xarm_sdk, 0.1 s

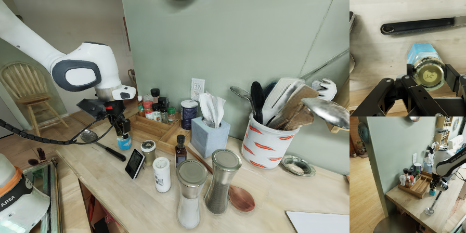R 355 21 74, 0 0 -100, -18 98 0, 50. Camera 243 -482 424, 54 67 -51, 77 -64 -3
arm.set_servo_cartesian([355.1, 21.1, 73.9, -180.0, -0.2, -169.6])
arm.set_gripper_position(479)

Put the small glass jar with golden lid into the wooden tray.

arm.set_servo_cartesian([355.1, 22.1, 76.3, -180.2, -0.1, -169.3])
arm.set_gripper_position(90)
